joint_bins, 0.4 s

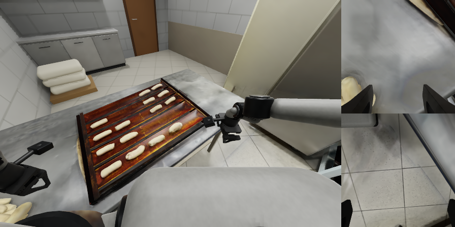R joints -55 74 -73 -140 -7 57 -57, 361 -192 123, 3 -2 -100, 100 -1 3, 89. L joints -95 110 -112 -104 48 47 -33, 150 503 137, 3 0 -100, -17 -99 0, 46. Torso joints 680. Base. Camera 64 59 568, 69 0 -72, 0 -100 0

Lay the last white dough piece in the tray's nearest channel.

128 128 128 128 128 128 128 253 134 129 128 156 125 113 115 130 128 128 128 128
